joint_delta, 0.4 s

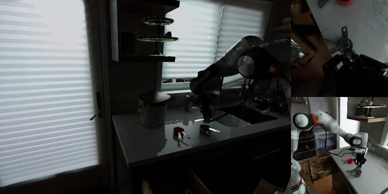R joints 13 22 -43 -110 6 121 90, 515 -295 105, -15 -9 -98, 84 -54 -8, 22. Camera 54 616 537, 76 -59 -29, -61 -80 2

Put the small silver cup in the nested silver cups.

R499482505491486499502516
